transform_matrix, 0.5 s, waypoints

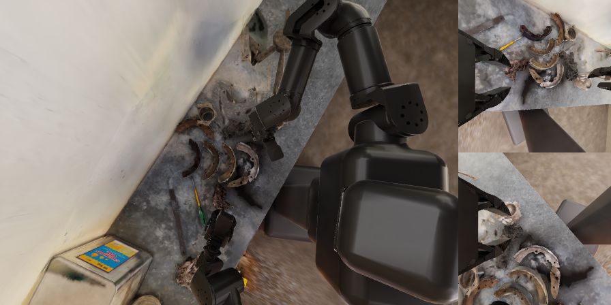R 206 -284 180, -21 -15 -97, 84 49 -25, 58. L 336 76 175, -15 -45 -88, -95 31 0, 51. Camera 330 -41 1087, 2 -16 -99, -99 -12 0
right matrix: -0.509 0.836 -0.207 0.206 0.860 0.487 -0.148 -0.284 -0.023 -0.253 -0.967 0.180; gripper: 0.058
left matrix: -0.274 -0.950 -0.147 0.336 -0.836 0.311 -0.453 0.076 0.476 -0.001 -0.879 0.175; gripper: 0.051

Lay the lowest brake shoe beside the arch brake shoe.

done
